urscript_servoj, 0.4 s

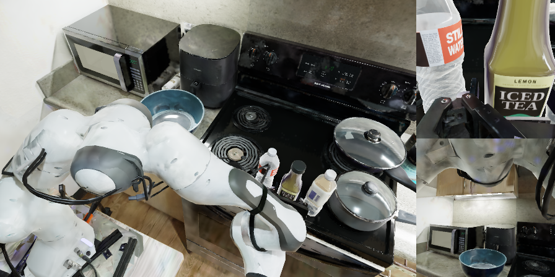R joints -63 41 -11 -102 102 107 41, 416 -602 66, 97 -1 -23, -2 -100 -1, 73. Camera -129 -550 853, 60 27 -75, 42 -91 1
servoj([-1.0994, 0.7229, -0.1928, -1.7755, 1.7752, 1.8604, 0.7127])
rq_move(42)

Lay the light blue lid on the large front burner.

servoj([-1.1005, 0.7063, -0.1965, -1.7836, 1.7738, 1.8567, 0.7134])
rq_move(41)
